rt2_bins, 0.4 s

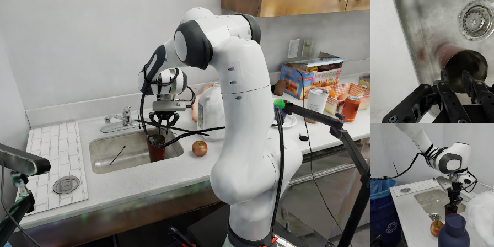R 598 -86 37, 4 10 -99, 45 88 11, 27. Camera -328 443 675, 71 -50 -49, -58 -82 -1

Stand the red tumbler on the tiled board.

0 125 130 111 128 129 46 176
